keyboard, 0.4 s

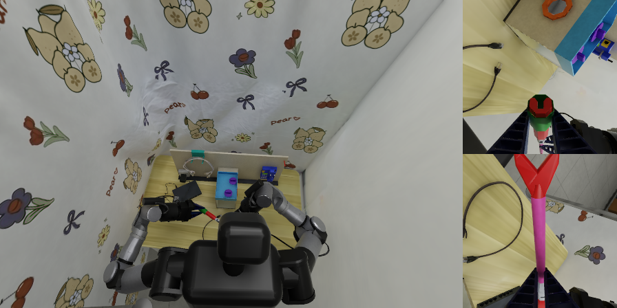R 1 1195 311, -56 75 -36, -50 -65 -58, 9. L -126 1214 396, 77 57 28, 33 -74 59, 26. Camera 1413, 2 85 52, 100 -2 0

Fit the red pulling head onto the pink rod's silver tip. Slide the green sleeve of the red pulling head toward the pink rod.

R> a6 w5 x9 L> d4 r1 s3 x26
